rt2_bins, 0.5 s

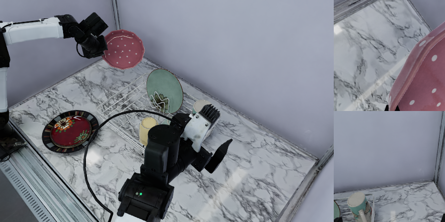R 324 -338 381, 99 1 -14, -1 -99 -16, 93. L 488 347 190, 54 29 -79, 75 -59 30, 3. Camera -30 -529 865, 50 46 -73, 68 -73 0

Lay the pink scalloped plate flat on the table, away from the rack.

0 128 128 128 128 128 128 0 142 144 83 80 143 180 255
